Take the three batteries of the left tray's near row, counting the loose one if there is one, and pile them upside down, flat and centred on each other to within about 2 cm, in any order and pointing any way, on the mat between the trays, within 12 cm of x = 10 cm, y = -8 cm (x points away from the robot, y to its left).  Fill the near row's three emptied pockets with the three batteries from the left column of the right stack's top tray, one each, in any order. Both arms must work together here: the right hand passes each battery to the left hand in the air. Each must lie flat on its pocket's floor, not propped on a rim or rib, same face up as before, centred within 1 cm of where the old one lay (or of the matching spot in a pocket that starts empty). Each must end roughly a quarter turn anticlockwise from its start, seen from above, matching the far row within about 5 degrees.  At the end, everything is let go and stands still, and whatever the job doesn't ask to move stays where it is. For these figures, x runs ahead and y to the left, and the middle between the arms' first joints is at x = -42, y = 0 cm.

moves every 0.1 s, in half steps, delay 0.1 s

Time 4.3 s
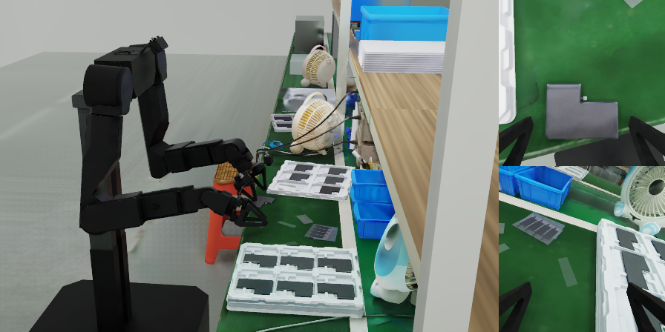C520 R509680631592538489501470405099e389674624 L505694710548586483467500406099e421677762

L496520500e503498514
L496520502
L500518500
L498514496
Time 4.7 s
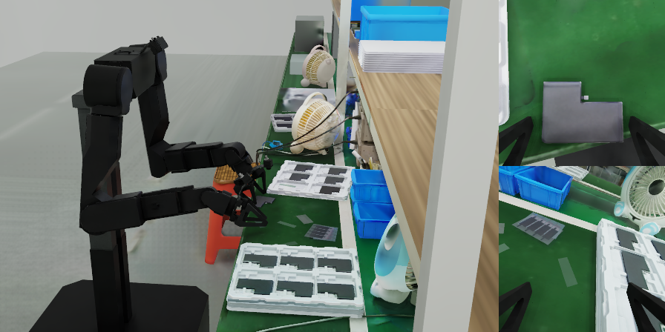C520 R509680631592538489501470405099e389674624 L506698710548586483466500406099e421677763

L496510498
L494504497
L494502497
L496502496
L496502496
L496502498
L496502498
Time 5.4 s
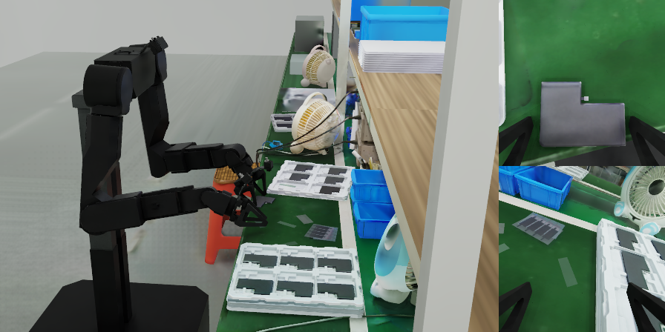C520 R509680631592538489501470405099e389674624 L505699710547586483466500406099e421677763

hold
hold
hold
R503498506504498504500 L500502498
R505496510509496505500 L500506500
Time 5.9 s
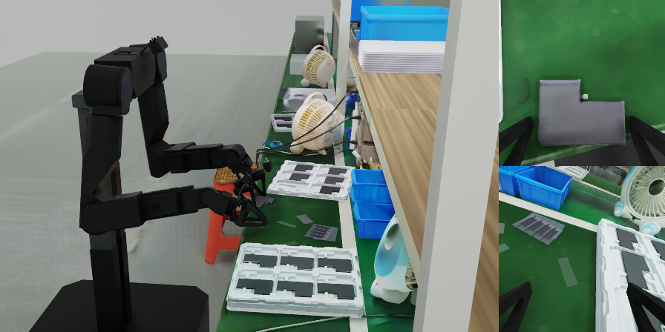C520 R509681631591539489501471404099e390674624 L505699710547587483466499406099e421677763

R514486521519492508500 L500510500502500500475
R523474526527488511500 L498514500502500502475
R529462525529488511500 L498512500502500502486
R528460523529488513500 L498512502502500502488
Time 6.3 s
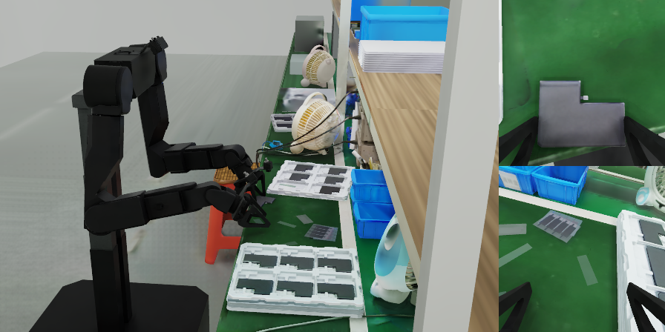C520 R511681638586550505512490401099e395674623 L505699710548586482467499406087e421677763

R529464525529488513500 L494506505502500502488
R528468523529488513500 L495500507502500502488
R529474525530488515500 L495486507500500498490
R526484524530488519500 L495472507
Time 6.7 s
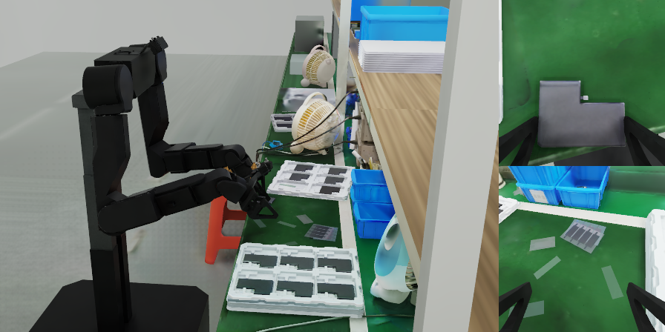C520 R515674644579557525521514403099e404674623 L505699710547586483467499406087e421677764

R527484528532488519500 L497458506497502492490
R529484529532488519500 L506442503492504485490
R529484533534488519500 L510442503486508479490
R529484531534488519500 L510446503479512474490
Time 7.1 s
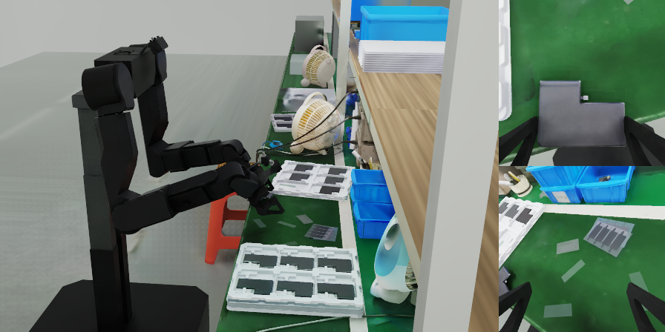C520 R519671651566559546528538412099e414673623 L504692708551582475462496407087e419677766

R527484532534488519500 L509452509479512472490
R527484532534488519500 L509454513479510470490
R527484533534488521500e552482493 L511454509477512468490
R528484535534488521500e551478483 L509454507477514470490e487488552
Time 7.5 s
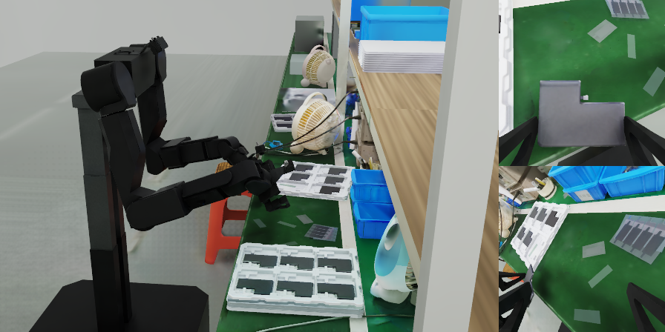C520 R523667658554552566528563428099e424671624 L506684707563564456451488413087e416676773

R526488536528484521500 L511456511479512470490
R525490526528486521500 L513456509479512470490
R527488530532488521500e547474485 L514458503477514472490
R526486538534486521500e547472483 L518464502479514472490
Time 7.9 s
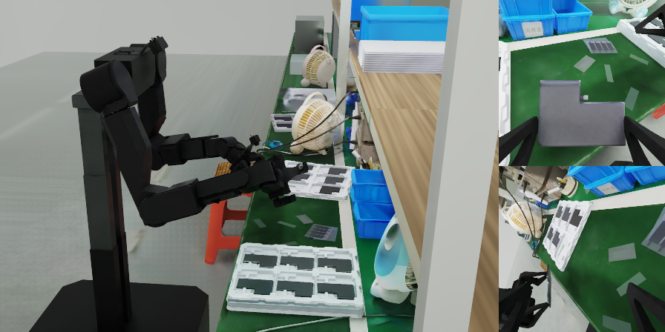C520 R528662667538538584525583451099e434666623 L507674705568537437438484424087e415674781

R521494534526484522500 L528474501481512472490
R524492524528486523500 L534480499479512474490
R527488530532486523500e546472498 L540476494479512474490
R528482539536488523500e548470497 L544472496479512472490
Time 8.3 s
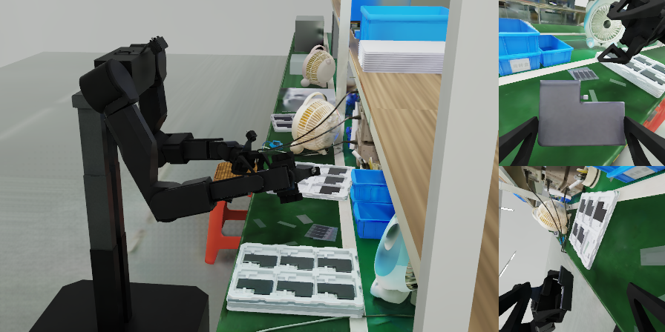C520 R531658673523522595517595474099e442662623 L511668702565511425427484434087e418672784

R526492536526486522500 L542472494479512474490
R523494528528486521500 L542478494481512474490
R526488538534486523500 L541476492479512474490
R526482544536486523500e550468515 L539478490481514474490
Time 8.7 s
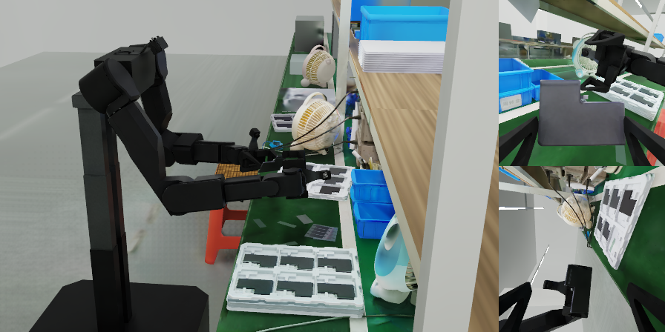C520 R534656678513507599506599492099e449658624 L516661700559487420419488442087e426671784

R518486542528490517500e537472504 L539478486481514474490
R504504542510490515500 L539478486481514474490
R488502543507496509500 L537480486484512477490
R483498552504498504500 L531488487488508485490
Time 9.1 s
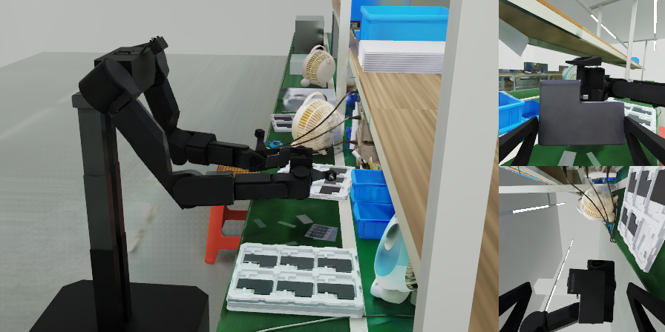C520 R537653685508494599496600506099e454655627 L521656699546465418412496452087e436668783

R477492550e494504497 L521490486491506489490
R474500543e493502487 L511494487495504494490
R475512529494496501500 L509494489498502496490
R481508514 L507492493
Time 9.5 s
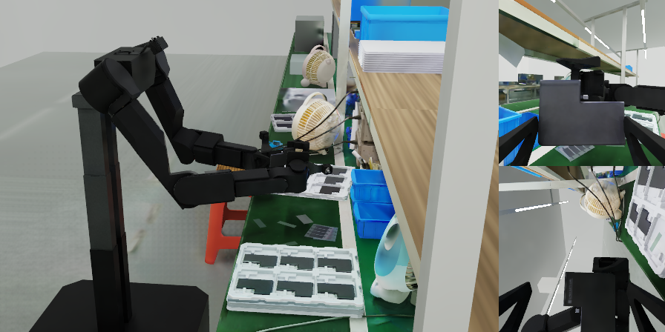C520 R534651694506492599497600508099e454655628 L523656698542459419411498454087e442667782

R483506516 L507490491
R483506516e495500488 L507488491
R485506515e497498488 L505488491
R483510512 L505488491
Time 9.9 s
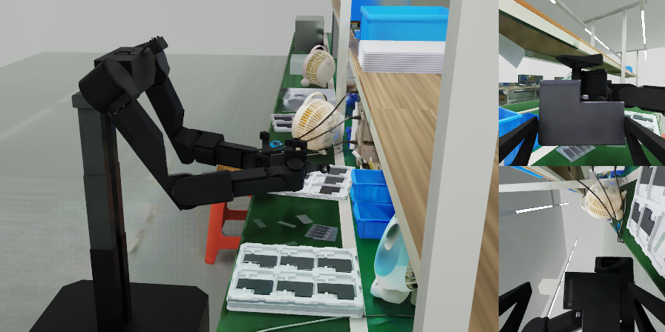C520 R532651697506492600496600508099e453656628 L523656698542459419411498455087e442667781

R489506507 L505490491
R487506511 L503492494
R487510509 L502498496
R490510505
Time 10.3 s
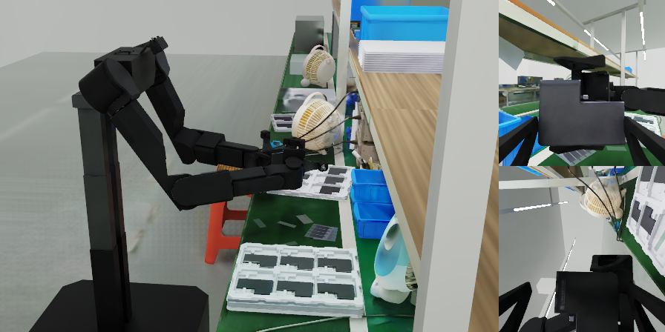C520 R531650698507492599497600508099e453656627 L524654697541458419411499455087e443667781

R492508505
R492508503
R492508503
R492508503
R494506503
R496504502
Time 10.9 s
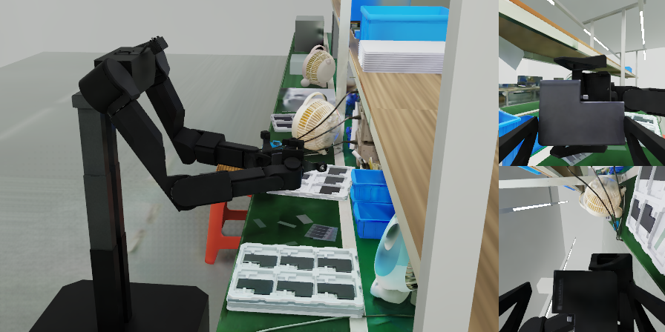C520 R530651699506492600497600508099e452656627 L524655697541458419411499455087e443667781

hold
hold
R500504500500500500460
R500504500500500500460
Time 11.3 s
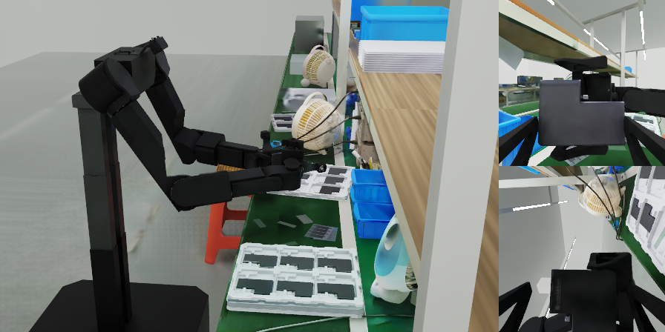C520 R530651699506492600497600508086e452657627 L524655697541458419411499455087e443667781

R500508500500500500466
R500508498500500500486
R502506500500500500487
R502504500500500500487
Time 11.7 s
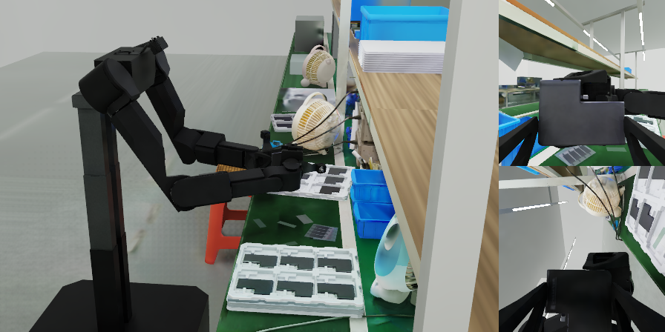C520 R530652699506492600497600508065e452657627 L524654696541458419411499455087e443667780

R502504500500500500487
hold
L500500502498500500514
L500500502498500500514
L500502502500500500511
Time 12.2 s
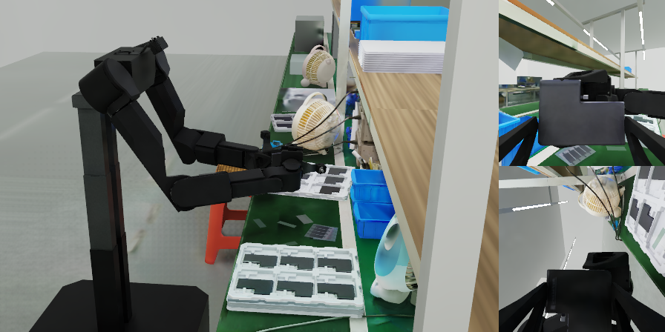C520 R530653698507492599497600508065e452657627 L524654696541458419411499455099e443667780

hold
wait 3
R502500498 L498500504
R504500496 L497498508
R505504487496500498490 L490498521506502499500
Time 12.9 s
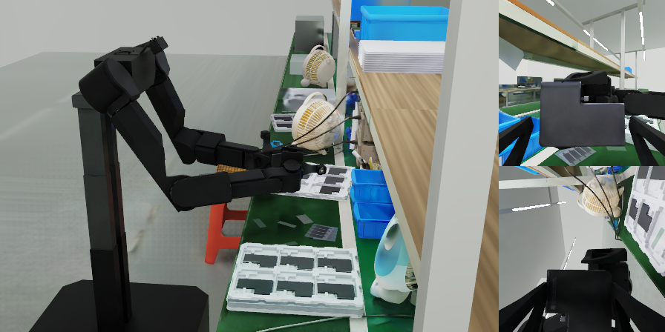C520 R530653698506492600496600508065e452657627 L524655697541458419411499455099e443666782

R504508480491500495490 L483492532512504501500
R501518470483502492490 L480492546526504499500
R500524462475502488490 L479492552534506499500
R498522460470502485490e501474444 L492490561536508498479
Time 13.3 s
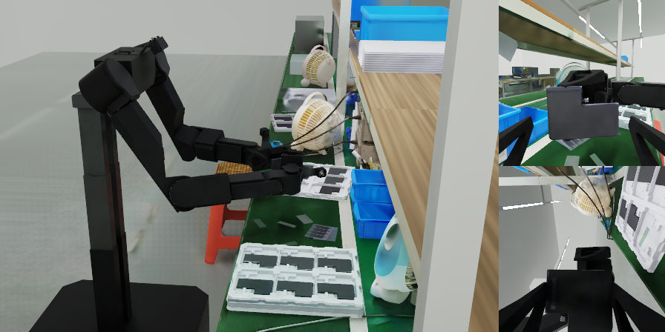C520 R530659694506503600499600497065e451655623 L521656702539473412409503459099e442663789

R495516466470500483490e501470444 L502494566538508498479
R493512469468498481490 L519502572540506498489
R499508470470500481490 L527496572538508496500
R495506470472498481490 L529502574538508498500
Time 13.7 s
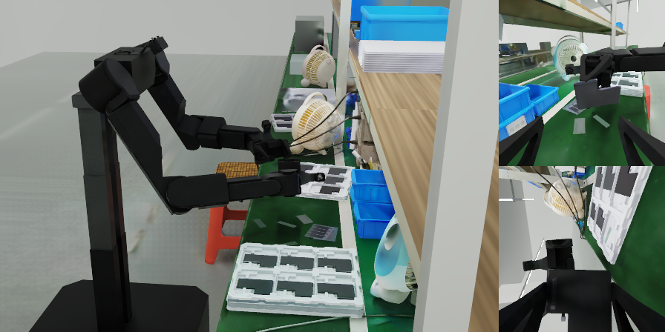C520 R528667687509526596509596473065e450652614 L523659716532501405406513469078e445653802

R497508468472498481490 L531518575540506502500
R500496480483500486490 L521514552526502501500
R500496482483500486490 L523512552526502501500
R498504478476498482490 L520520558534506503500
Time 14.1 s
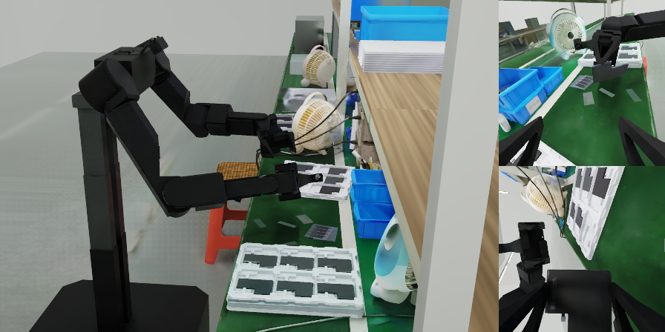C520 R528671683511538592515591461065e449650609 L526662724528519406405516475078e450644809

R495510468472498483490 L532518579540506502500
R497510464472500483490 L539516591542504502500
R498498482485500487490 L528510558526500501500
R497498486483498488490 L523512550524502502500
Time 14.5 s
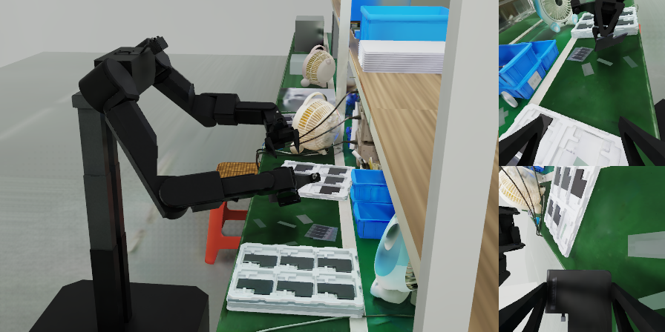C520 R527675677515552584522581446065e447648605 L531665736523541412403520484078e456636812

R496510480476498484490e498482476 L518520561534506503500
R494502482485498489490 L524512556526500501500
R498504476481500490490 L530502561526500499500
R500504476476500484490 L525516568534504503500
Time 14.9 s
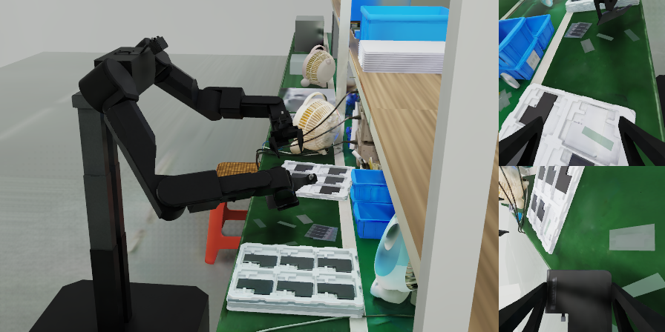C520 R526681672520564574527569433065e446646602 L533670746517561422402519494078e461629813

R497498486485498487490 L525506552524500502500
R498500482483498488490 L526502556524500502500
R498512478477498486490 L521518568534506503500e530442503
R494504484485498489490 L521508552524502502500e527446505
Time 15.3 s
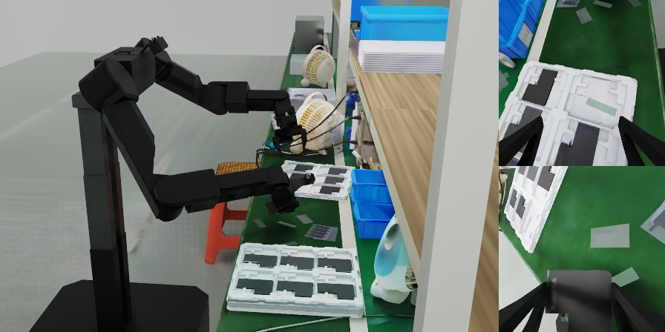C520 R525684668524572565532558425065e445645599 L536674754513574433402518501078e465623812

R496502482483500490490 L522500556526502501500
R494512477477500486490 L521514570534504503500
R490518475472498485490 L528522582541504504500
R489518471472498485490 L531512571538506502500
